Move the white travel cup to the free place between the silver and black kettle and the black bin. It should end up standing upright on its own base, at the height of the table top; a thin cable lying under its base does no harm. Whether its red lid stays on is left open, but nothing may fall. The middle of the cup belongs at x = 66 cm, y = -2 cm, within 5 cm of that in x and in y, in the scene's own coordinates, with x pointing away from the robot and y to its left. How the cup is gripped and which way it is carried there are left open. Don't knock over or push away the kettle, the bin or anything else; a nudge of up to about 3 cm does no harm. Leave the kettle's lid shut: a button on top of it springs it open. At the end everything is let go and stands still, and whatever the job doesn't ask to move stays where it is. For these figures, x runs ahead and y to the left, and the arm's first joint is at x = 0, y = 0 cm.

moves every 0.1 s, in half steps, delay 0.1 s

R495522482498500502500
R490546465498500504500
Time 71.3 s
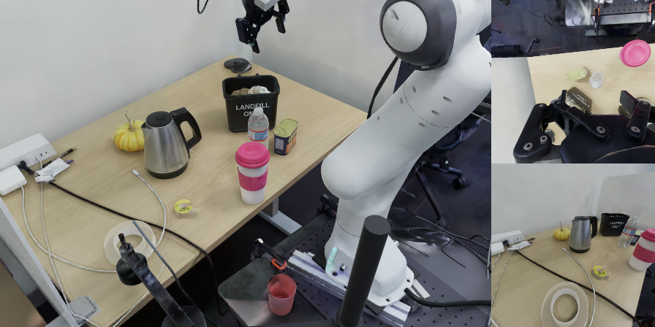C542 R514626501526596514429529436089e573561399

R483568449496500508500
R477578437497500512500
R480580431499502514500
R485560443501502512500
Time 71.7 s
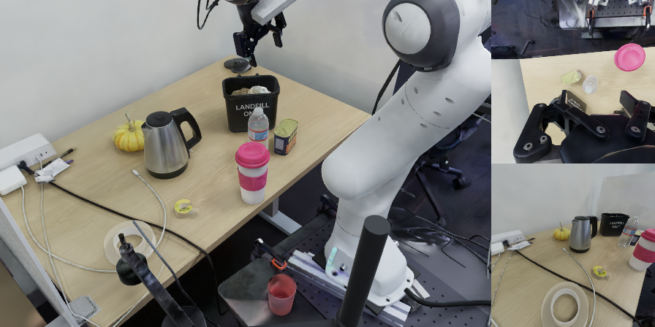C542 R511637494524597510429525434089e574562398

R487560443501502512500
R485564441499502514500
R483574437499502514500
R487562447499502512500
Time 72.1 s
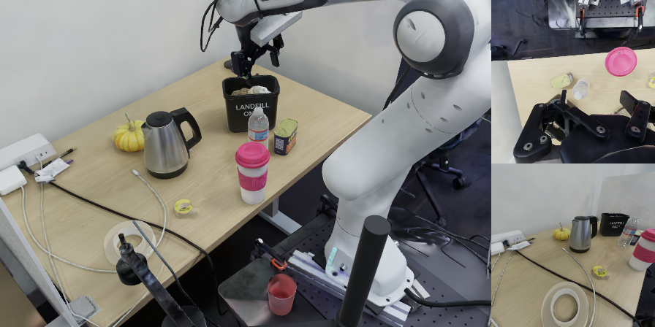C542 R509646488521597508428521434089e577563395

R487564447499502514500
R483568447499504516500
R481576443499504516500
R486562451499504514500
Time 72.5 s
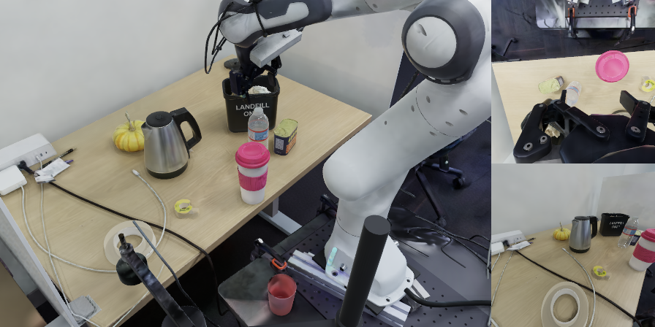C542 R507656481517598506427516434089e579563393

R486564453499502514500
R486568453499502516500
R485574451497502518500
R486564457497504516500
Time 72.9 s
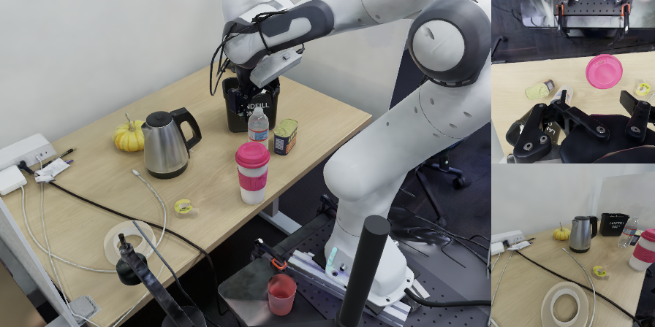C542 R506668475511599504427511433089e580564393

R490558463497504516500
R489550471497504514500
R491544476497504514500
R491538480497502514500
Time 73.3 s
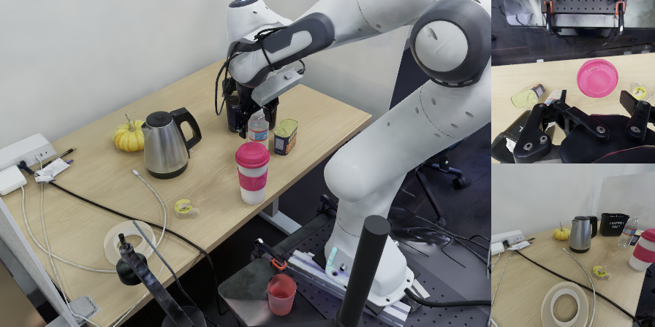C542 R505675471508600502426507433089e581564393

R491532484497502512500
R491526486497502512500
R491524488497502510500
R491522489497500510500
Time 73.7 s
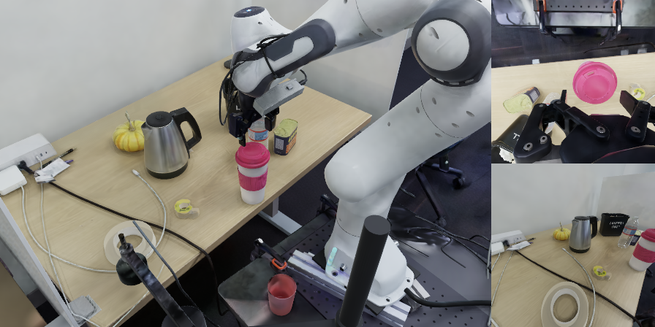C542 R505679469505600501425504434089e581564393

R491522489497500510500
R488522491497500510500
R490518491498500508500
R490512493498498508500
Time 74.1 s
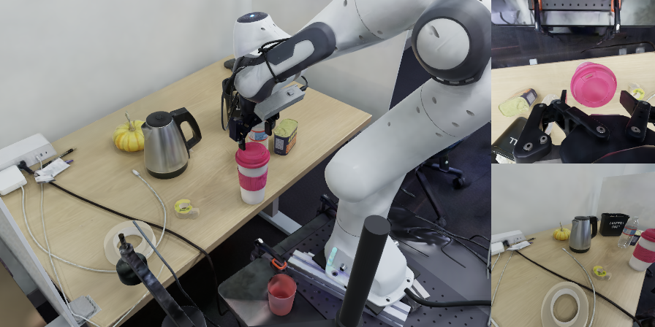C542 R504682469503600501424503435089e581564394

R490506495498498506500
R490504497498498506500
R492502498498498506500
R492502498498498506500
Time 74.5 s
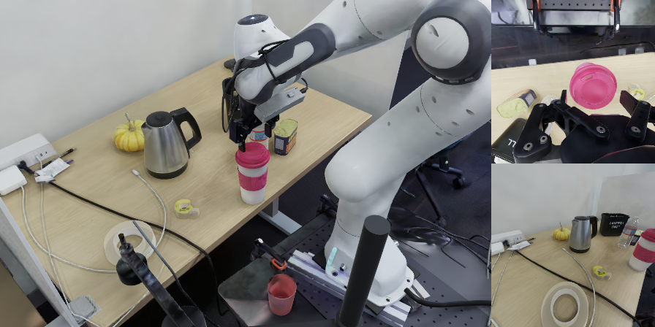C542 R504682468502600500424502434089e581564394

R494502498
R496502498
hold
hold
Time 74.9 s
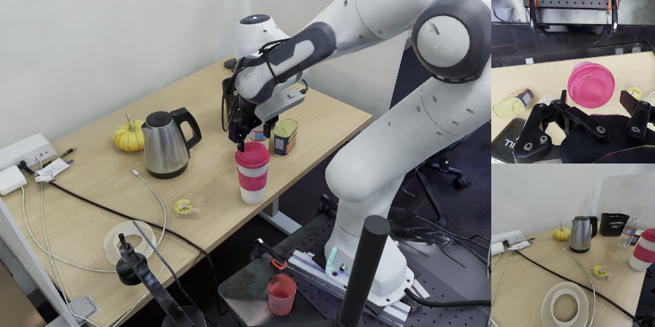C542 R503683468500600500425500434089e581564395

hold
hold
R498510500
R498518500
R498524500
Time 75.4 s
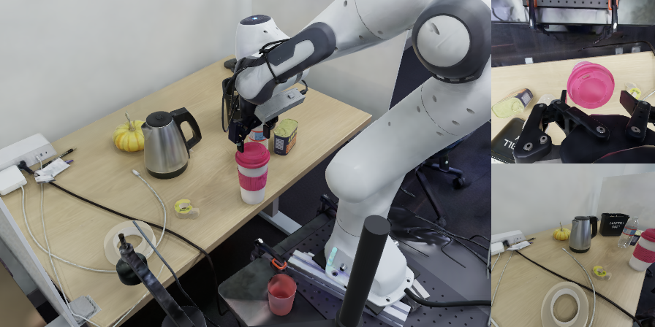C542 R503683468500600500425500434089e581563395

R498524500
R496524500
R496522500
R498522500
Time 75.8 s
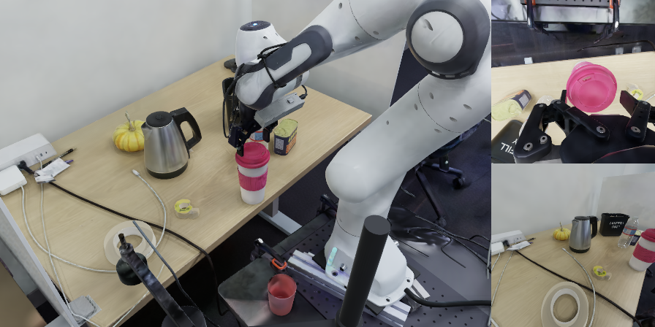C542 R503687468500600500425500434089e579563397

R498516500
R498510500
R498504500
hold
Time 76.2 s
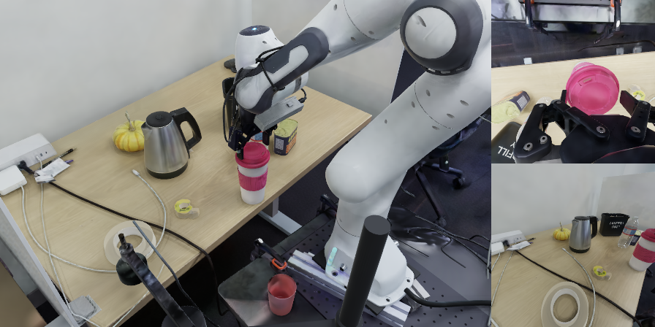C542 R503689468500600500425500434089e578562398

hold
hold
R498500500502502500460
R498500500502502500460
R500500500500502500460
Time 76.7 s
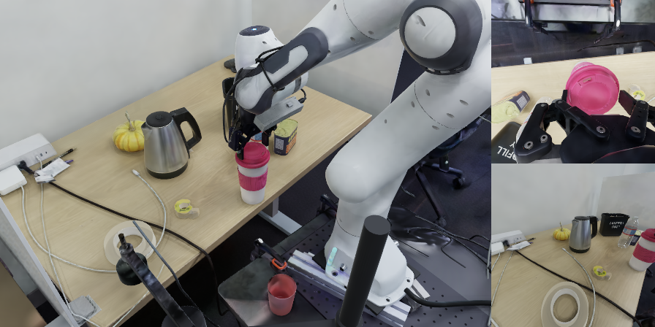C542 R503689468500600500425500434076e578562398

R500500498500502500460
R502502498500500498460
R502502498500500498460
R502490498500500498460
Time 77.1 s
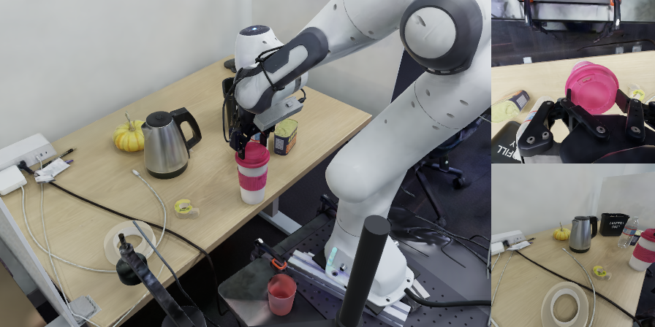C542 R502689468499600500425500434075e578562398

R502478498
R504454498
R504430498
R502432500
R502442500
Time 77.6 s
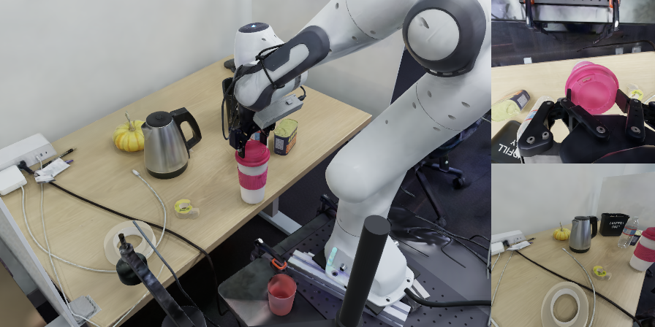C542 R502685468500600500425500434075e579563397

R504460500
R506474498
R506478498
R506480498
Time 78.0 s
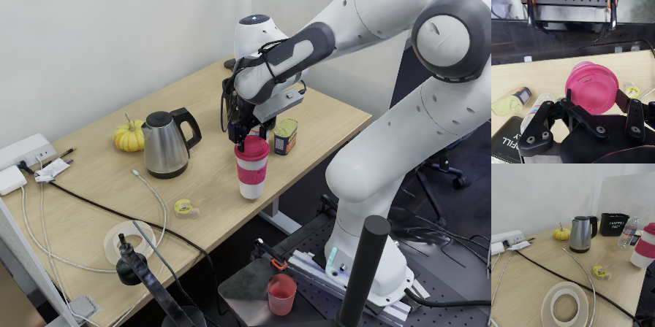C542 R502683468499600500425499433075e582564395

R504480500
R504484502
R502490504
R504498504
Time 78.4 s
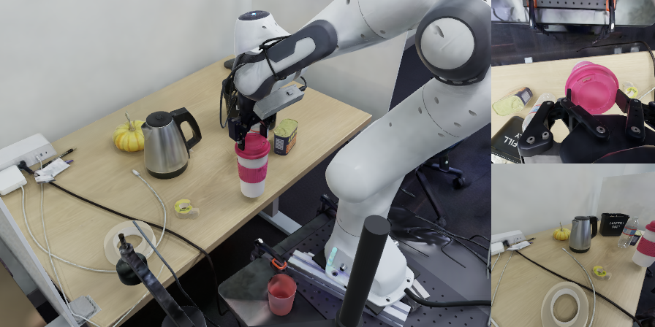C542 R502680468500600500425499434075e583564394

R504502504
R504504504
R504504504
R504504504
R504504504
R502504502
R502504502
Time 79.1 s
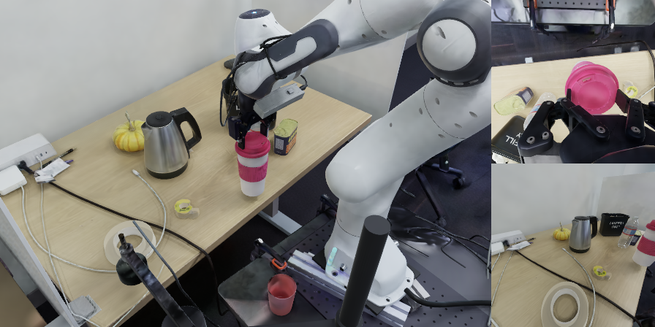C542 R503680468500600500425500434075e583564394

hold
hold
hold
hold
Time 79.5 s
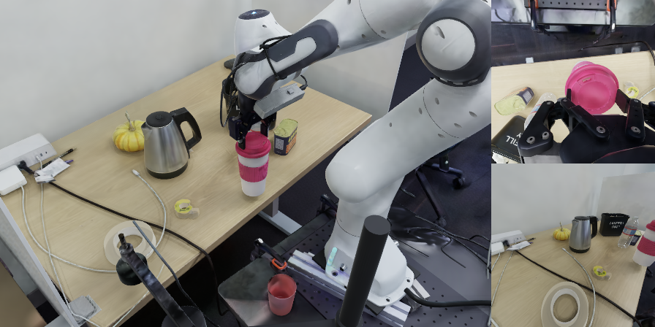C542 R503680468500600500425500434075e582564394

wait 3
R481500521
R462500538
R447500563
R436502583
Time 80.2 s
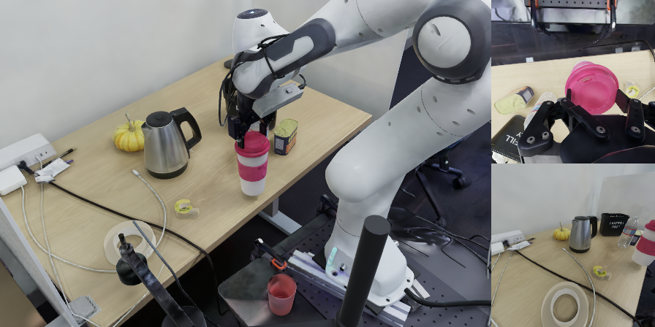C542 R501679470500600500425500434075e579563397

R435506591
R437506599
R441506603
R447504603
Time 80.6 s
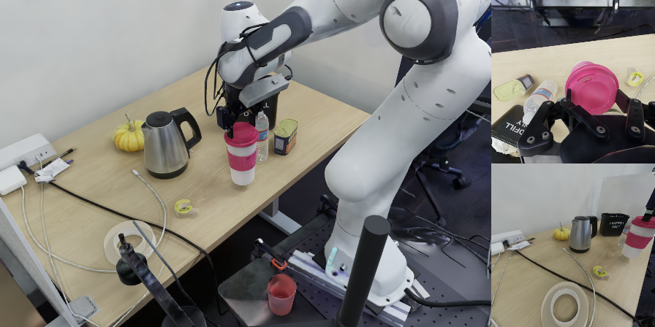C542 R492679483501600500424501435075e568561407

R450502608
R452502610
R456500608
R456500608
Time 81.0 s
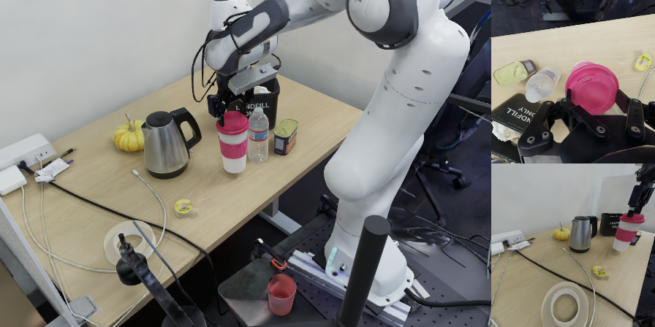C542 R487679495501600501423501436075e560561416

R458498606
R461498602
R461496600498494500490
R459496600496494500490
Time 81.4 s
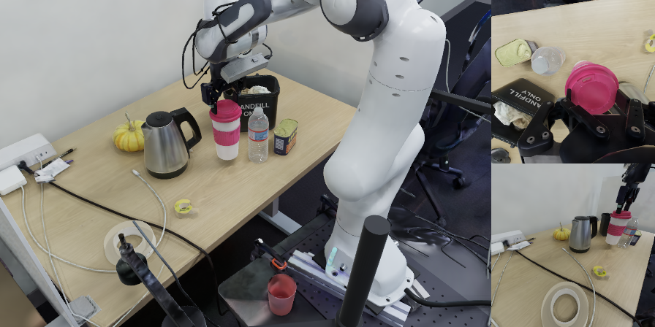C542 R481678509500600502423501436075e552563425

R459496596496494500490
R455498596496494500490
R451500594494494500490
R447502589494496500490
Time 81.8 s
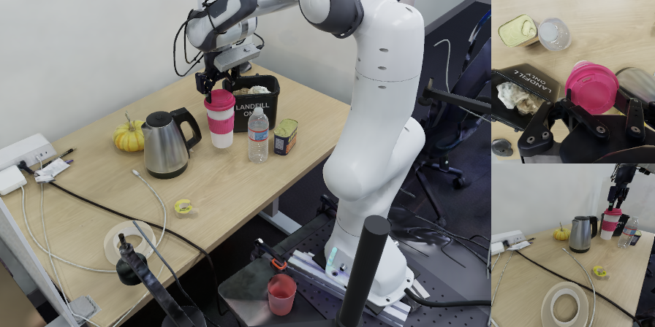C542 R475678524501600503423502436075e544567435

R441508587494496500490
R436514585494494502490
R436518577494494502490
R447516557494494502490
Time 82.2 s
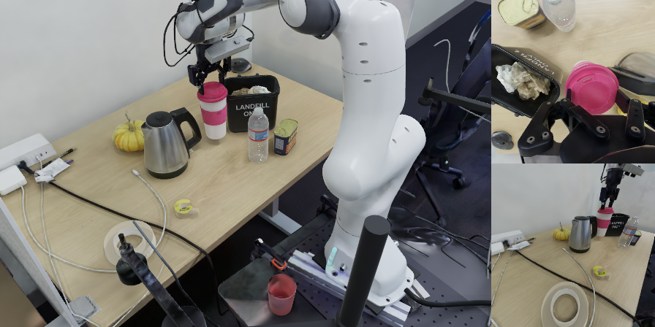C542 R469679534501600503423503436075e538572443

R456524542494494504490
R461528528494494504490
R467528520494496504490
R469526514494496504490
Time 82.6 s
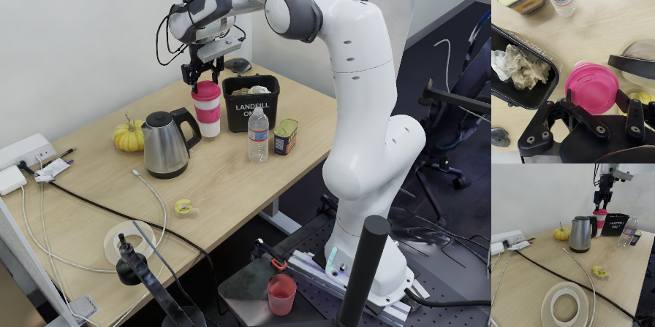C542 R464683540502600502423503436075e533577448

R471522511494496504490
R474518509496494504490
R476512505496494504490
R480512501496494504490
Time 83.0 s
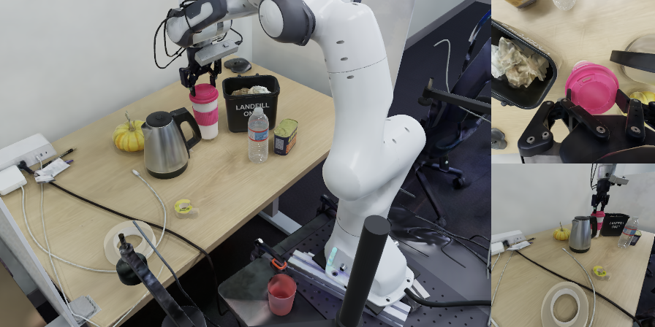C542 R462687542502600502423503436075e530580451

R482514499496496504490
R484516497496496504490
R486512497496496506490
R486508497496496506490
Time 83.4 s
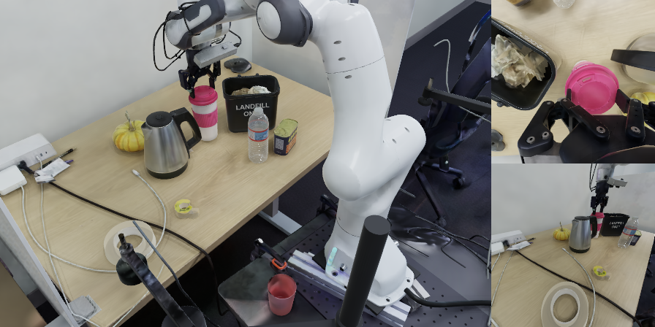C542 R462689542503600501423503436075e529581452

R484502497498496506490
R486502499498496506490
R486502499498494506490
R486502499498494506490
R488502499498496504490
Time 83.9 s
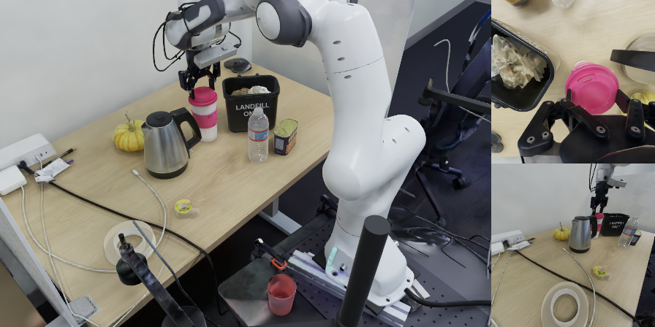C542 R461689542501600500424501435075e529581452

R490500501
R494500502
hold
hold
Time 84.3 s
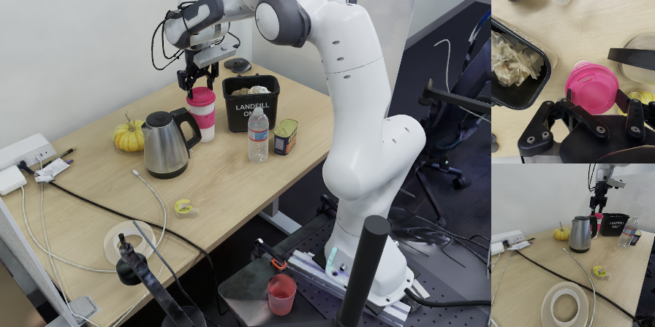C542 R460689542500600500425500434075e529581453

hold
hold
hold
R504500500500500500515
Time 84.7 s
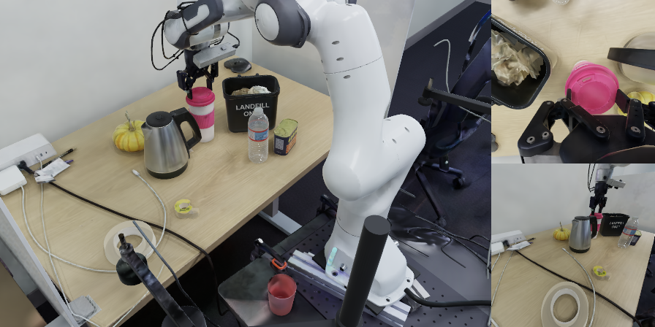C542 R459689542500600500425500434075e529582453

R502500500500500500515
R502498500500500500515
R502498498500500500508
R502466498
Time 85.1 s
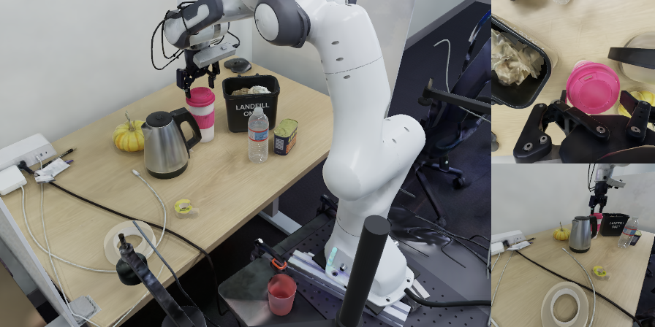C542 R460689542500600500425500434089e529581452

R502434496
R507390490
R515354481
R517382479
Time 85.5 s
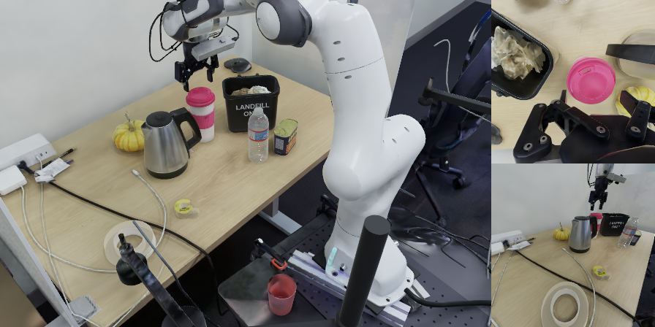C542 R458678543499600501425500434089e530580451

R519422481
R517470483
R515498487
R515508489
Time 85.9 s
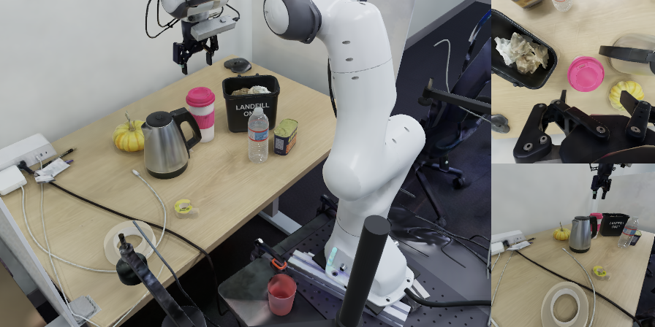C542 R459668542498600501425499434089e533576448

R514508491
R512506493
R508502496
R506500498
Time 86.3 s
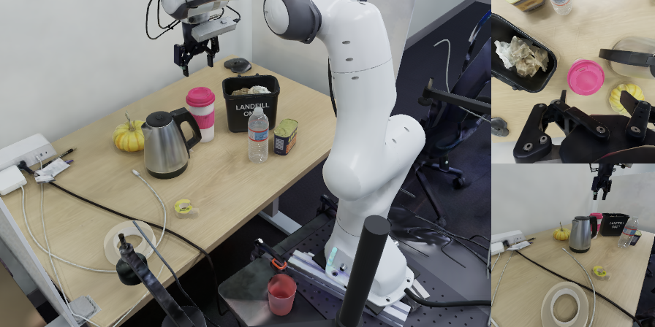C542 R460669541499600499425499434089e533576448

R504498500
R504496500
R504496500
R504496500
R502496500
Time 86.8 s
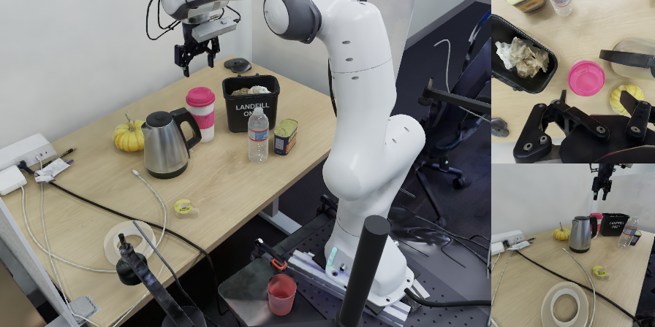C542 R461669541500600500425500434089e533576448

hold
hold
hold
hold
hold
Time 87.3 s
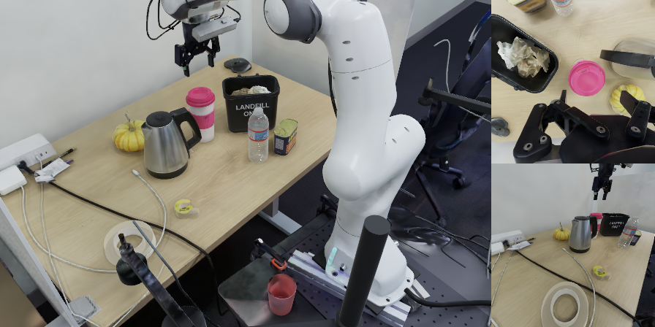C542 R461668541500600500425500434089e533576448

hold
hold
hold
hold
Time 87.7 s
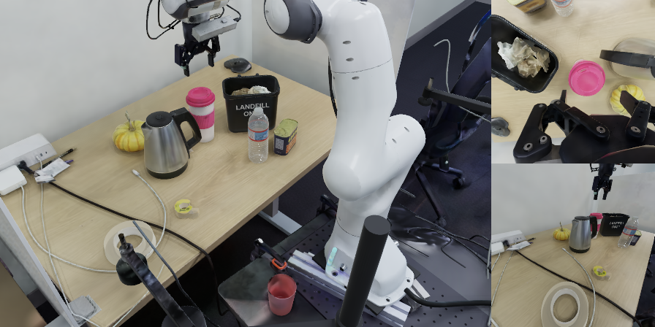C542 R461668541500600500425500434089e533576448

hold
hold
hold
hold
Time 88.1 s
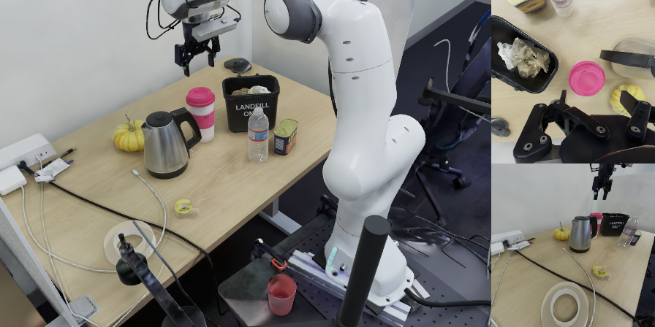C542 R461668541500600500425500434089e533576448

hold
hold
hold
hold
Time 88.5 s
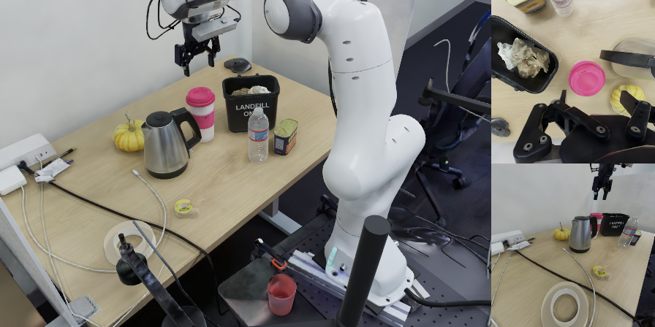C542 R461668541500600500425500434089e533576448

done
